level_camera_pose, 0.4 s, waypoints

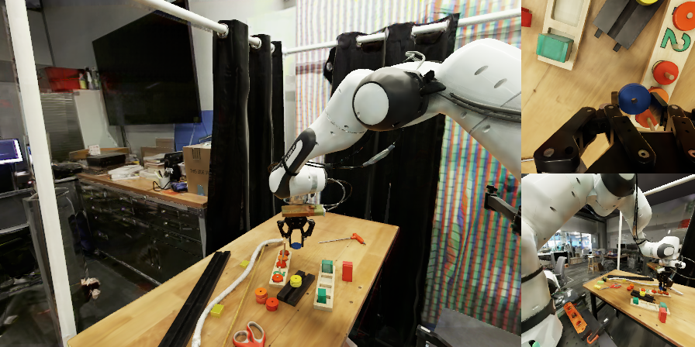R 110 470 853, 0 100 -2, -100 0 0, 36. Camera 561, -1 22 97, 100 5 0
R528618463500600498400500500036

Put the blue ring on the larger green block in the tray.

R544617455500600500400500491020
